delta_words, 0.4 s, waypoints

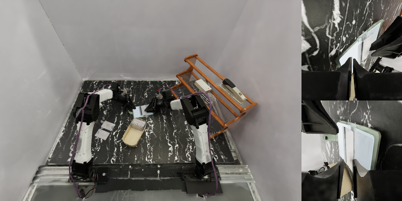R -21 787 527, -86 47 20, 49 87 10, 17. L -118 791 556, 76 63 13, 63 -77 9, 0. Camera 812, 1 79 62, 100 -1 0

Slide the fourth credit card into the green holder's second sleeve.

R right 11 up 9 away 11 tipaway 2 cw 1 tipright 3 open 1 L right 0
